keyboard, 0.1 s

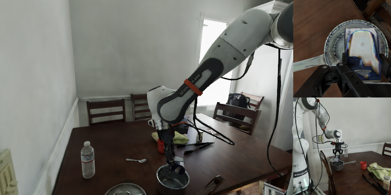R 135 423 581, 29 96 -6, -23 0 -97, 55. Camera 590, 1 22 98, 100 -3 0

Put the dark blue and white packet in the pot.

> a1 f17 x40
